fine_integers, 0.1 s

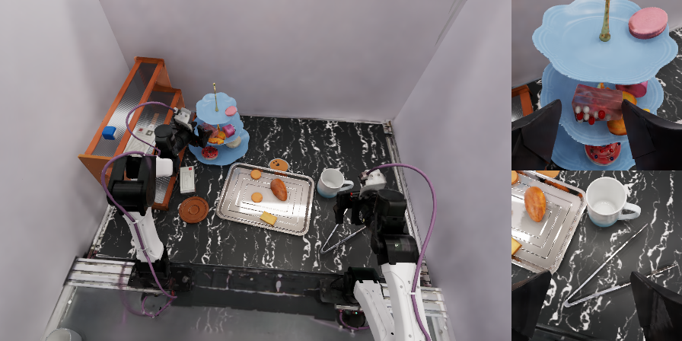R 215 -271 207, 82 18 -53, 22 -98 0, 91. L 524 247 165, 89 -45 -4, -45 -89 1, 73. Camera -198 8 973, 56 2 -83, 7 -100 2
21544,-27085,20727,-26477,-2966,-14591,9076,52365,24726,16496,19976,-4649,19160,7286

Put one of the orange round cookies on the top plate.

21532,-27061,20719,-26472,-2993,-14582,9120,50511,25221,19045,19833,-4743,19238,7294
